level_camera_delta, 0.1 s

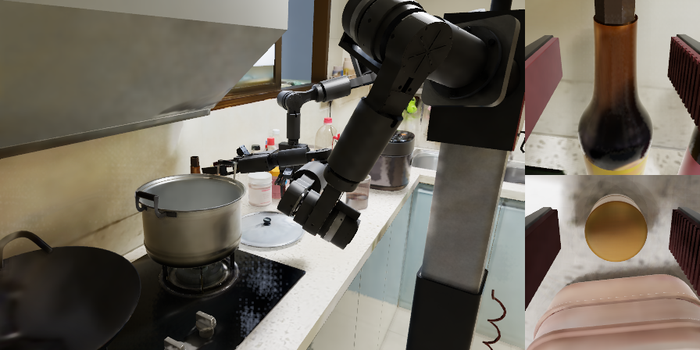R 105 521 1250, 0 100 -1, -90 1 44, 58. L -159 348 1118, -89 24 39, 40 0 91, 56. Camera 529, 0 31 95, 100 0 0

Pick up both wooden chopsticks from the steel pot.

R501485501500500500502 L500500500500500500502
